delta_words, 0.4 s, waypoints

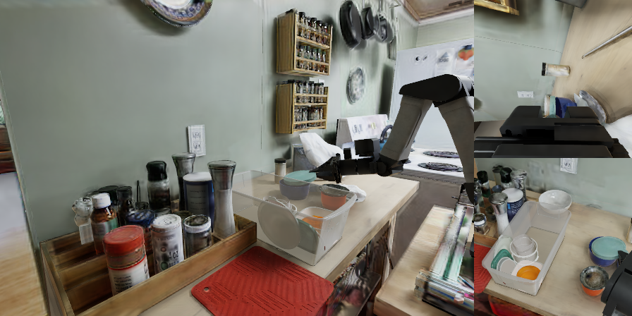R 270 233 802, -85 18 50, 21 98 1, 10. Camera 312, 0 21 98, 100 2 0

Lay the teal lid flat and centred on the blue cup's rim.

R right 0 tipaway 0 open 15
